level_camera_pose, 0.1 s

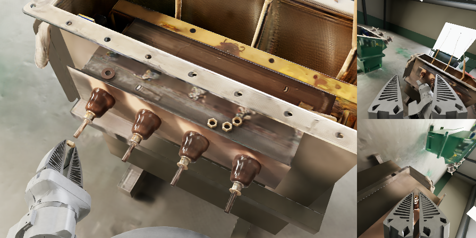R -215 662 287, -13 49 86, -64 -71 31, 16. L -289 457 135, 9 37 92, 95 -32 4, 119. Camera 1433, 0 88 47, 100 0 0
R446666322487549586436429531016 L428614284509537592595468504119

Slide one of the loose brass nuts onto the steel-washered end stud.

R446667323488550586438429533011
